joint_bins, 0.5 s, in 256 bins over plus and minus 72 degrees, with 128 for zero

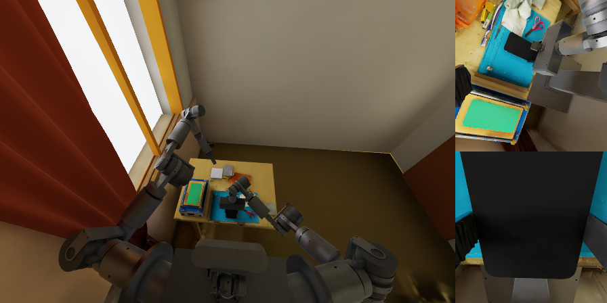R joints 148 -102 -124 -42 18 103 48, 411 2 45, 0 0 -100, 1 -100 0, 75. L joints -24 111 -41 34 -76 103 46, 571 138 418, -28 -45 -85, -81 -35 46, 96. Camera -103 4 1277, 65 4 -76, 8 -100 1

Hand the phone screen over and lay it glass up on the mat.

127 128 127 133 128 122 127 92 128 128 128 128 128 128 128 255
